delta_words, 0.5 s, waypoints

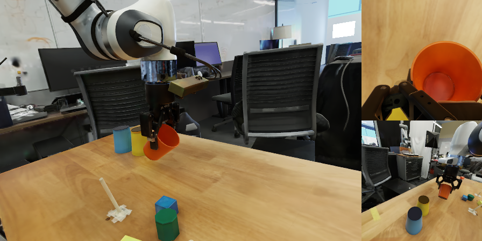R -73 210 546, -9 100 4, -50 -1 -86, 75. Camera 291, -3 27 96, 99 12 0

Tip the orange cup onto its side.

R right 82 down 10 away 24 tipaway 19 cw 15 tipleft 23 close 41
